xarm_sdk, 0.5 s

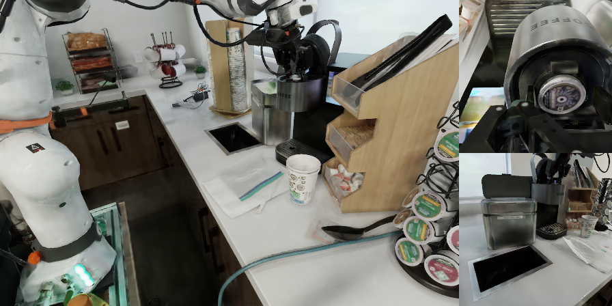R 712 69 296, 34 3 -94, -8 100 0, 65. Camera 201 -553 482, 33 80 -49, 90 -43 -8
arm.set_servo_cartesian([712.3, 69.3, 295.6, 179.8, 19.7, -175.4])
arm.set_gripper_position(622)

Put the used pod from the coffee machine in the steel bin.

arm.set_servo_cartesian([713.0, 69.2, 296.1, 179.8, 19.9, -175.5])
arm.set_gripper_position(234)
